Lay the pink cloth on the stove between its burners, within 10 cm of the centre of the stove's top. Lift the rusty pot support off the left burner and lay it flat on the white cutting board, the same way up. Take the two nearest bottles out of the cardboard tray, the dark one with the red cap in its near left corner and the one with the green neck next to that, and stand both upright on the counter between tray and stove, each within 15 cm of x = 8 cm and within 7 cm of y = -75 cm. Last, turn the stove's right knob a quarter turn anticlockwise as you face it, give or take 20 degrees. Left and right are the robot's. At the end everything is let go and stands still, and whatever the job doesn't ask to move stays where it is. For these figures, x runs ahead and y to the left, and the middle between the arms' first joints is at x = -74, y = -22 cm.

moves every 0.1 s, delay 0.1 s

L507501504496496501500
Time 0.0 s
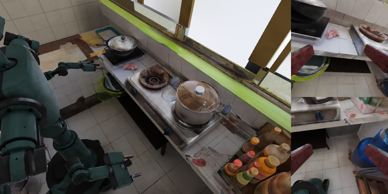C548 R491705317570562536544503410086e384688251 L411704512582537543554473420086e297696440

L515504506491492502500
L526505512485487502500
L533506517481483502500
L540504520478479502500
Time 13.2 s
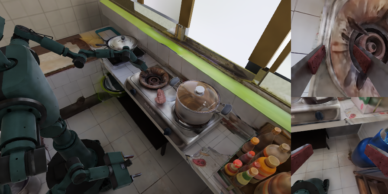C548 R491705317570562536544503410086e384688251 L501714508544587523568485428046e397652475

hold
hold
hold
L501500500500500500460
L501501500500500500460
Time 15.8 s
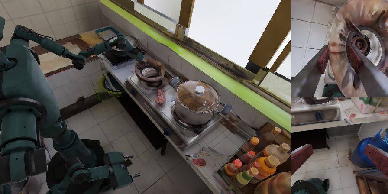C548 R491705317570562536544503410086e384688251 L494692509543587523568485428029e396654474

hold
L499501500500500501491
hold
hold
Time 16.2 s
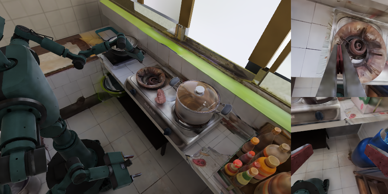C548 R491705317570562536544503410086e384688251 L494691509544587523568485428000e396654473

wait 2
L490497501500497500500
L479495502500494500500
L464494504500491500500
L453492506499488500500
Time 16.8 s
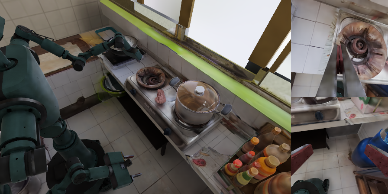C548 R491705317570562536544503410086e384688251 L488688510543586526572484433000e394659472

L445492506499485500500
L439490506500484501500
L437490507500484501500
L439489507499484500500
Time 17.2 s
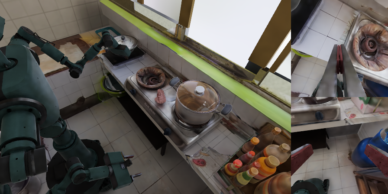C548 R491705317570562536544503410086e384688251 L463683513536587535586484451000e388670467

L439489507499484500500
L438488506500484500500
L439489507500484500500
L439489509500484500500
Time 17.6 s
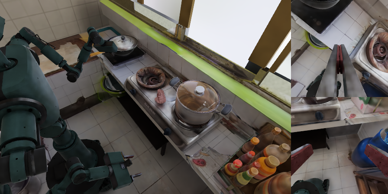C548 R491705317570562536544503410086e384688251 L436678516527587542595483474000e383676464

L439490513500483500500
L440491515500483500500
L441493518500483500500
L440495521500482500500
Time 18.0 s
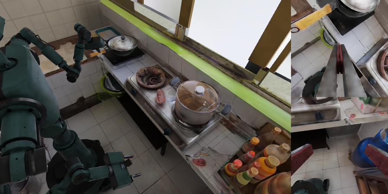C548 R491705317570562536544503410086e384688251 L406673523514587547599483502000e379679469

L442497525500483500500
L442498528500483500500e494499517
L443499530500482500500e495498515
L446500531500482500500
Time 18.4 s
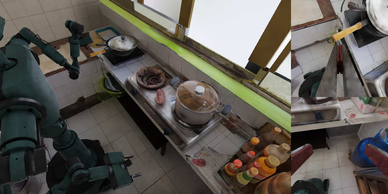C548 R491705317570562536544503410086e384688251 L384673533502587549596484525000e375679477

L446500532500483500500
L445501532500483500500
L445501532500483500500e490496521
L445501532500483500500e491494520
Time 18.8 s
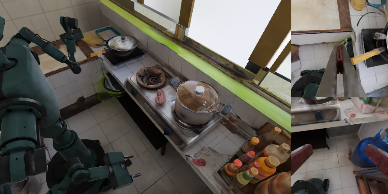C548 R491705317570562536544503410086e384688251 L357674548488587547584484551000e368679490

L446501531500483500500
L446501532501483500500
L445507530501483500500
L445512528500484500500
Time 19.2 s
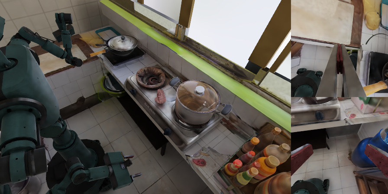C548 R491705317570562536544503410086e384688251 L336675560477587543570484569000e362677498

L447521524500485500500
L448528521501486499500
L452535517501489499500
L455540513501490500500
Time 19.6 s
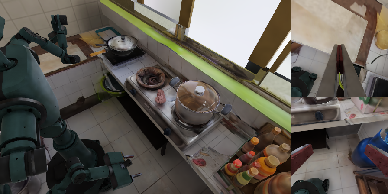C548 R491705317570562536544503410086e384688251 L310687572468587538551482584000e352681501

L458545510501491500500
L459548508501492499500
L460548507501492499500
L461548507501492500500
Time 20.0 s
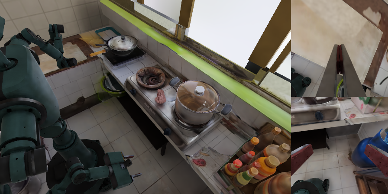C548 R491705317570562536544503410086e384688251 L292708576465587535539480590000e344686496

L471543506501494500500
L480538504501496500500
L490532501
L497526499
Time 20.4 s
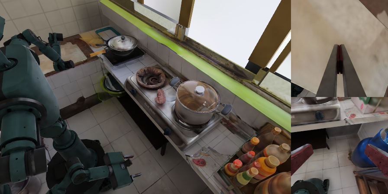C548 R491705317570562536544503410086e384688251 L282724578462586534533478592000e339690493

L500518499
L500512500
L500506500
hold
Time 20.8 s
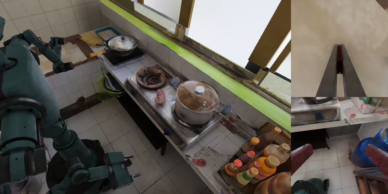C548 R491705317570562536544503410086e384688251 L283729578462586534533479592000e339691490

hold
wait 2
L502490499500500500540
L505479499500500500540
L509464498500501500535
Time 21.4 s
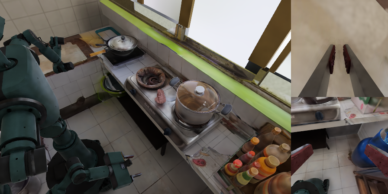C548 R491705317570562536544503410086e384688251 L284726577462586534533479592031e340690491

L513452496500501500516
L523449492500503499500
L532448489500506499500
L540454485499508500500
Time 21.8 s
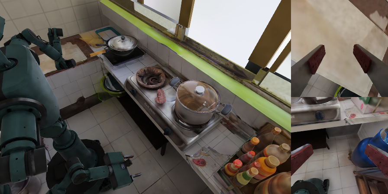C548 R491705317570562536544503410086e384688251 L291707575464586535537479590047e344687495

L547460482499510500500
L550466480499512500500
L551467479499513500500
L553473478499514500500e517496495
